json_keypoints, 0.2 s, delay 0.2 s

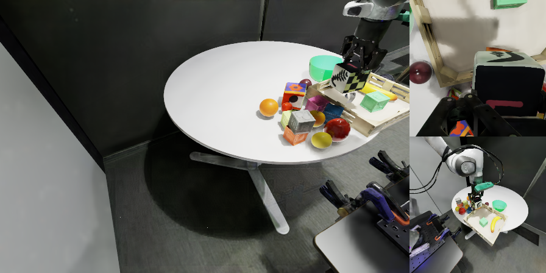R 509 -156 163, -2 0 -100, -97 26 1, 68. Camera 151 536 529, 65 -25 -71, -43 -90 -8
{"arm": {"points": [510.7, -155.9, 282.8, 551.2, -167.3, 162.2, 466.5, -144.8, 163.5]}}

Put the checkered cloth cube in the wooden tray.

{"arm": {"points": [475.6, -188.2, 249.5, 498.8, -190.0, 129.4, 451.6, -186.6, 129.6]}}
